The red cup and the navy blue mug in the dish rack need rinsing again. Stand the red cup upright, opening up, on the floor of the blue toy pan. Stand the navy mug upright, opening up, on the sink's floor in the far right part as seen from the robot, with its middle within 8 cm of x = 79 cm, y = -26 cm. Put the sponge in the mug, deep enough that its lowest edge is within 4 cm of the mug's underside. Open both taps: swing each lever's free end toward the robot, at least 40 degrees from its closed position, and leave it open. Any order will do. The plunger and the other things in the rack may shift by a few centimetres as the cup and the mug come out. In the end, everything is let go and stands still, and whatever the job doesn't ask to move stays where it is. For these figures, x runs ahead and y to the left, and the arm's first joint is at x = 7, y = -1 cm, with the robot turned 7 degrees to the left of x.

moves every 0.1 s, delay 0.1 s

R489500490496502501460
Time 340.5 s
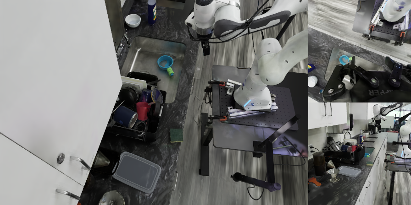C560 R564716457519596520512518402088e667627422

R477500480492503502460
R466500470489505504460
R467499475490505503460
R463499474489506503461
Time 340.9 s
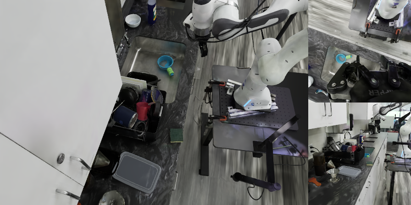C560 R559716450517598511509510401050e663626423

R460498472488507504471
R456498468487507504481
R463497475490506503491
R463498474489506503500
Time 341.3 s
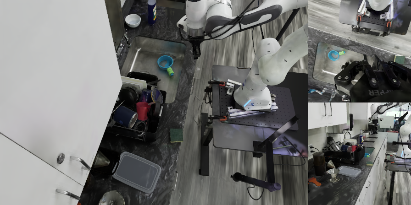C560 R550717443514599501505500400026e657624424

R460498472488507503500
R457497469487507504500
R463497475489506503500
R462497475489506503500
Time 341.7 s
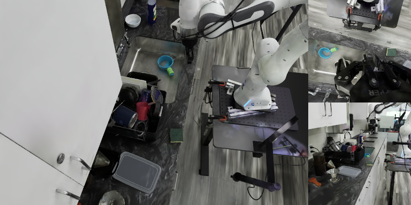C560 R541717435511599489501489401026e650623426

R460497472488507503500
R456497468487508504500
R464497475490506503500
R463497475490506503500
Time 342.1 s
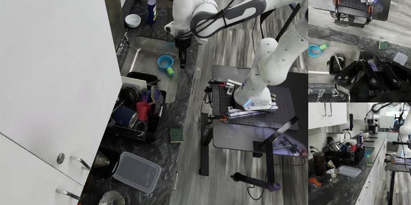C560 R532717427507597478497478402026e643622427

R461497473489507503500
R456496469487507504500
R463497475489506503500
R462498475489506503500
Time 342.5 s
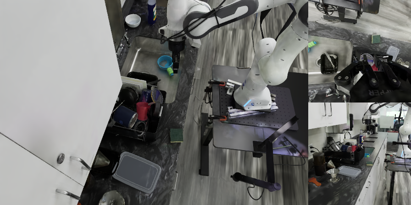C560 R522717418502594467492467406026e636622427

R460499473489506503500
R455499470488506504500
R462499476490505503500
R461502476491504503500
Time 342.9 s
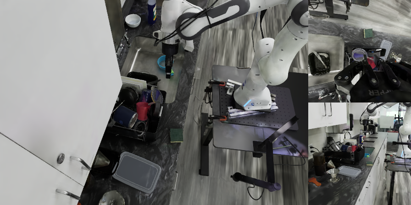C560 R514718411498591458488458410026e630622427

R459504475491504504500
R455506471490504504500
R462505477492503504500
R462511478493502503500
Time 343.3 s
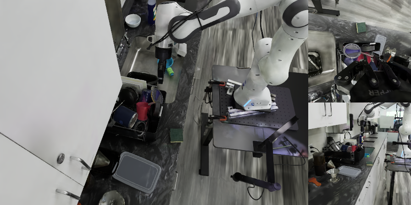C560 R504720403493587450485450415026e621624427

R460515479494501503500
R458519477495501503500
R463516480496501502500
R466517483497500502500
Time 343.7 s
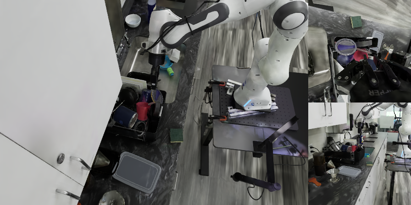C560 R497725398492585447485447417026e614626426

R470515486
R472513488
R475511490
R477509490
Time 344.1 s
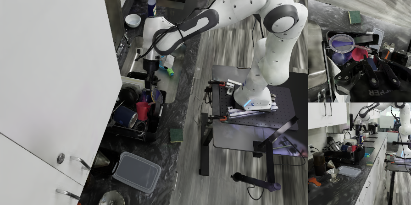C560 R491730395492584447485446417026e607628425

R480506491
R482505492
R483504493
R483503493
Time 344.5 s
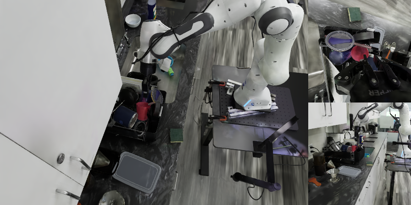C560 R488733394492584447485446417026e603630425

R483504493
R485502493
R487501494
R489499495
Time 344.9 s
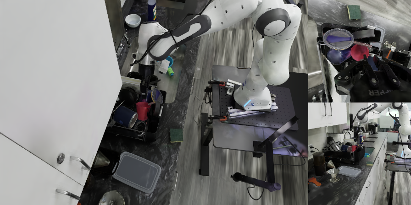C560 R487735393492584447485446417026e601631424

R490497496
R491497496
R492497497
R495499498
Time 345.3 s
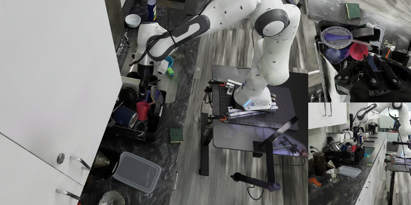C560 R485734392491583446486445418026e601631424

R497500499
hold
hold
hold
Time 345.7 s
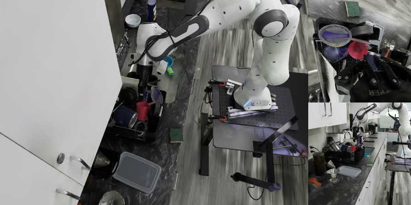C560 R484734392491583446486445418026e600632424

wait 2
R500511493503502499500
R500520488505504499500
R500526484506505498500
R503527485506506497500
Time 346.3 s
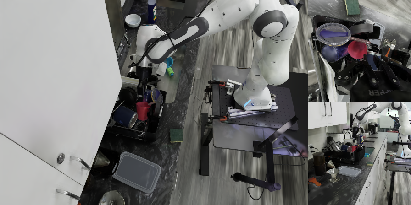C560 R482738388489585448484447417026e598632423

R504525489505504497500
R505520495504503498500
R505516498503502498500
R505513500503502498500
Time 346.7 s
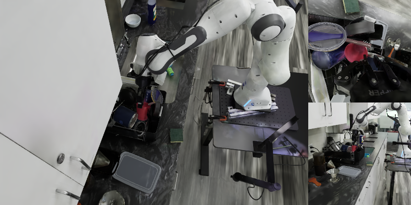C560 R482744385488586450482448416026e596634421

R505512499502502498500
R505511498502502498500
R505511497502502498500
R505510497502502498500
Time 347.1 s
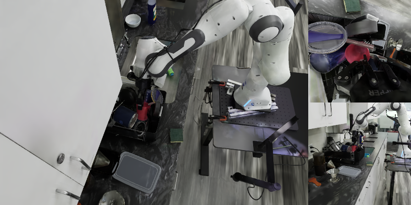C560 R482746384489586450482449416026e595635421

R505508498502502499500
R505505500
R505503501
R506502502
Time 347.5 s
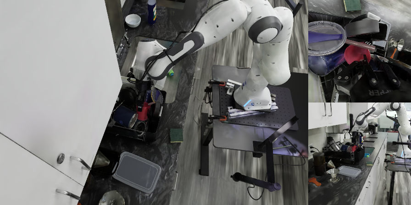C560 R481748383488586451482450416026e594635420

R506501502
R506501501
R505500501
R504499501
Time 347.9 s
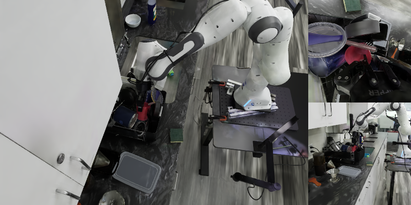C560 R482749383488587451480450416026e594635420

R504498502
R503497502
R502497502
R502498502
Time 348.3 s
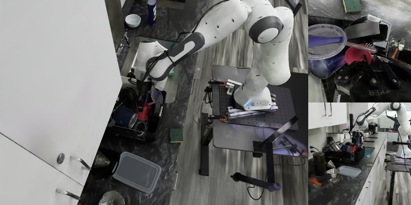C560 R483748383488587452480450416026e595635420

hold
hold
hold
hold
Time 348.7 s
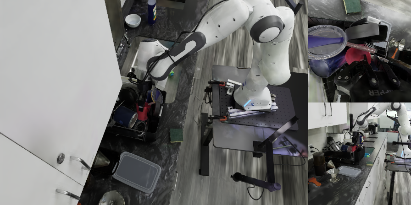C560 R483748383489587452480451415026e595634420

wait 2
R499501500500500499474
R499501500500500499474
R499500500500500500477
R499500500499500500487
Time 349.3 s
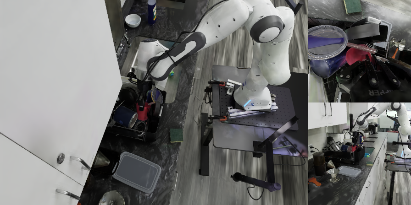C560 R483748383489587452480451415005e595634420

R499501500499500500495
hold
hold
hold
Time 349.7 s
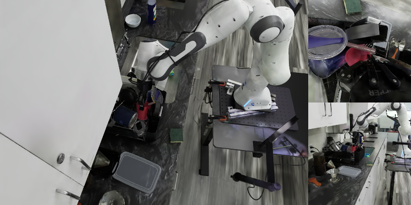C560 R483748383489587452480451415005e594635420

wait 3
R496500501499497496496
R494500502498495493496
R493500502498494493496
R491500502498493492496
R489500502499491491496
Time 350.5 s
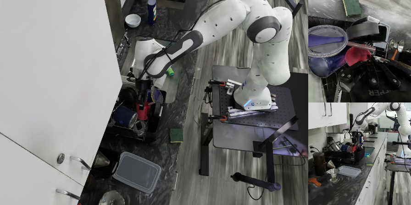C560 R483748384495586449480449416005e592637421

R490500502500492492496
R490501501501494494496
R492501500501497497496
R495501500502498498496
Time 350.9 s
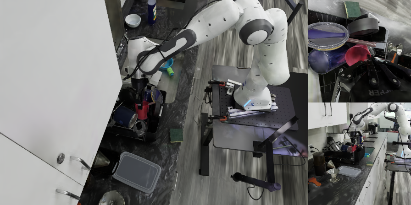C560 R481748384502585447482448416005e588639422

R497500500502498498496
R498500500502498498496
R498500500
hold
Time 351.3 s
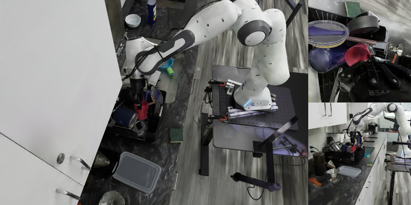C560 R481748384504585448482450415005e587640422

hold
hold
hold
hold
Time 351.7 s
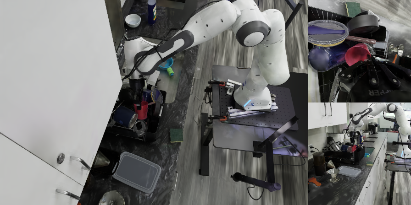C560 R480748384505586449482450415005e586641422

hold
hold
hold
hold
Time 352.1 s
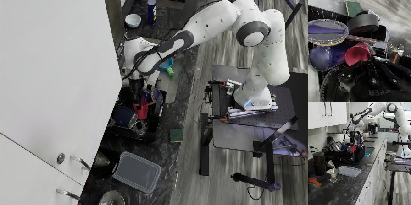C560 R480748385504586449482450415005e587640422

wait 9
R501486506500501501496
R500472512500502502496
R500451515501503504496
R502433516501504505496
R506420513501505506496
R510414511501505506496
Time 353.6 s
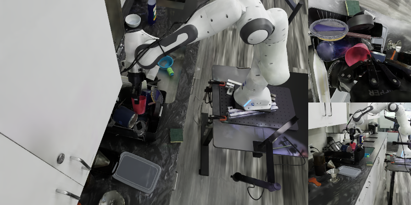C560 R477734389498587450481451415005e592637423

R516418518505505505496
R522424527508504504496
R527445536512503501496
R530464541514502499496
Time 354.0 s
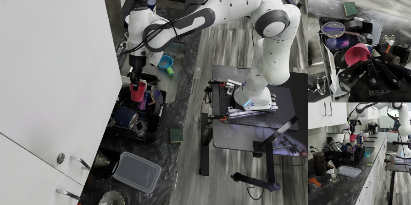C560 R479710397490591459479457412005e604630424

R530479544515501497496
R529490544516500495496
R529495545517500495496
R528497544516500495496
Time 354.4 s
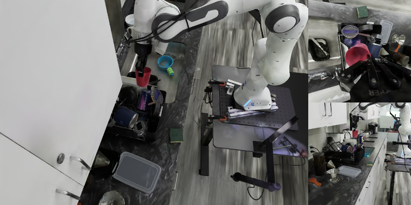C560 R485706409492596473477472407005e610627425

R528498543516500495496
R529498544516500494496
R529498545516499494496
R523497532511499496496
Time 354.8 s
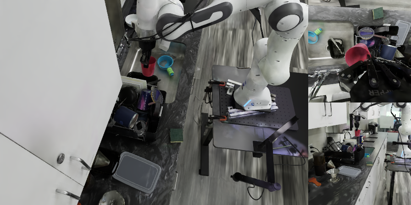C560 R491707424497600492476492403005e613626426

R522500532509499496496
R523504535509500496496
R525507541511500496496
R521505532508500497496
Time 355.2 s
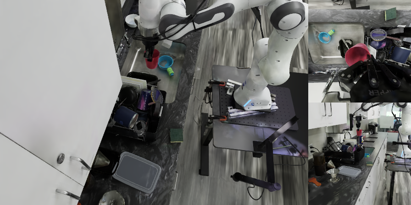C560 R496709435500600503476503403005e615625427

R521507531507499497496
R520510533506499498496
R521514538507499498496
R516511530505499499496
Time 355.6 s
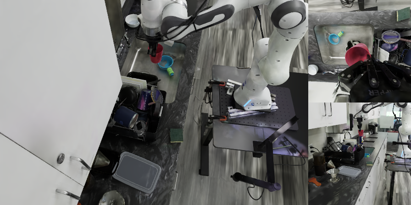C560 R500712444504600509475510404005e616625428

R513515529503498500496
R512518530502497501496
R513522535502497501496
R511517528502496501496
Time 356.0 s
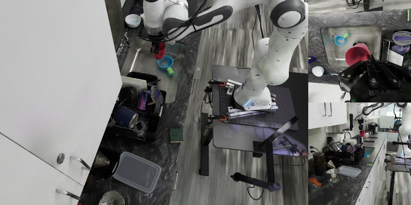C560 R504719455505599513474514405005e616625429

R510519528501496501496
R509522529500496502496
R509526533500496502496
R507522527500496501496
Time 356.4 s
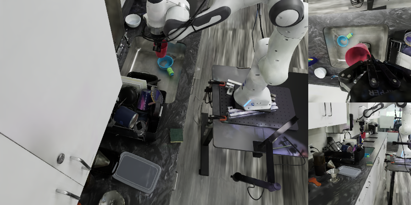C560 R506724462505599513474514405005e616625430

R507523528500496501496
R505525529500496501496
R506529534500496501496
R504524528500497501496
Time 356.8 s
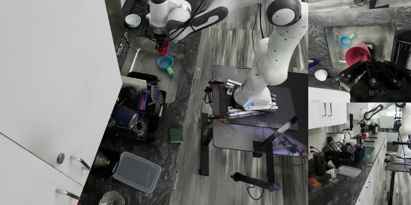C560 R509732471505599513474514404005e615625432

R504525529500497501496
R504526530500497501496
R505529534500496501496
R504524527500496501496
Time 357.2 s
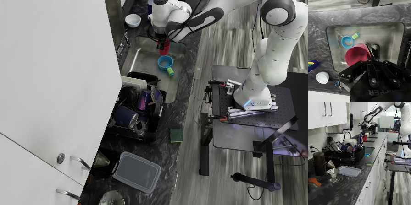C560 R512740481505599514474515405005e612627434

R504525528500496501496
R504526529499497501496
R505529533499497501496
R503524527499497501496
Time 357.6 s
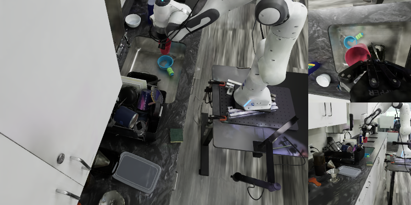C560 R514747488505599515475515405005e609628436

R503526527499497501496
R502528527498497502496
R503531531498498502496
R502525524498498502496
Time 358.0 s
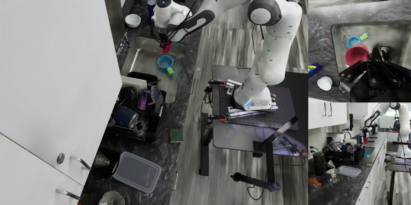C560 R516755498505599515475516405005e604631439

R502528524498498502496
R500531524497498502496
R500535527497498502496
R499529523498498502496
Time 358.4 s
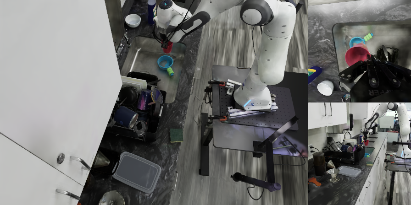C560 R519764505505599515475516404005e599634442

R497532522498498502496
R495535521498498502496
R495540522498498502496
R494533519498498502496
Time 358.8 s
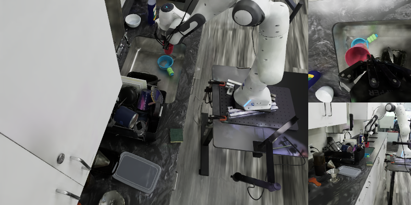C560 R521772510506599515475516404005e594638445

R493537516498498502496
R491540512498498502496
R490543510498498503496
R490537508498498503496
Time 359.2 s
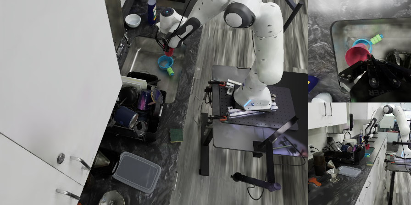C560 R522783514506599515476516404005e589643448

R490534507498499503496
R490530507498499502496
R490526506498499503496
R490523505498499503496
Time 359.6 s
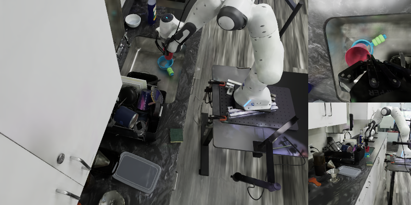C560 R522792515506599515476516404005e584648451

R490520505498499503496
R490516504498498503496
R490514504498498503496
R491513504498499503496
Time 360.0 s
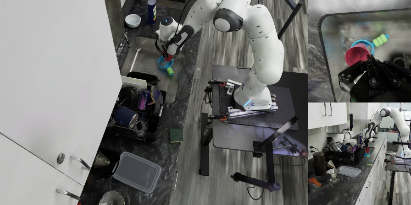C560 R522797516506599515476516404005e582651452

R491513503498499503496
R491513503498499503496
R491510503498499503496
R491507503498499503496
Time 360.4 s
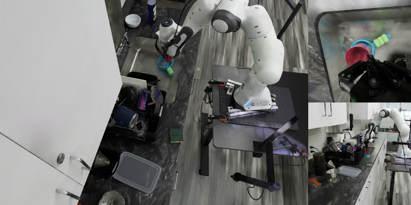C560 R522800516506599515476516404005e581653453

R492505502498499503496
R492503502497499503496
R493503502498499502496
R496502502
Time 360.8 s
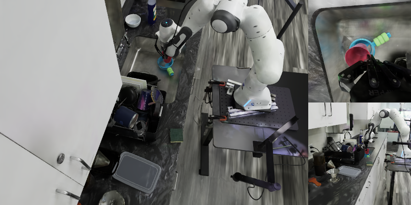C560 R520801517504599514476514404005e580654454

R498501501
hold
hold
hold
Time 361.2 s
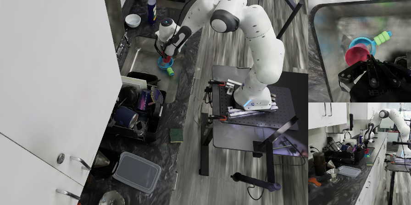C560 R520801517503599513477514404005e580655455

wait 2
R500502500
R498505500500500501496
R497508501
R496510501500500502496
R495510502500499502496
R495510503500499503496
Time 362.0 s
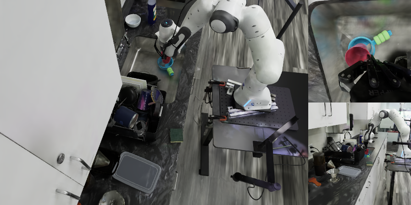C560 R519803517501599513477513404005e579656456

R495510503
R495510503500500503496
R496508503
R496508502
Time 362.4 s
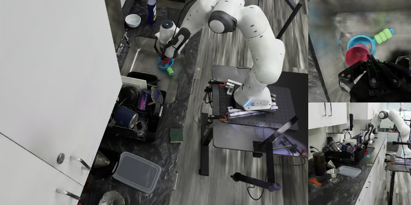C560 R518806517499599514477513404005e579658457

R497509501
R498510501
R498511501
R498511501
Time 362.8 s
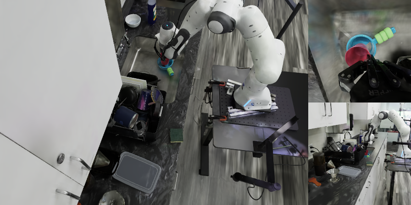C560 R518809517499599513476513404005e578660458

R498511501
R498511501
R498511501
R498511502
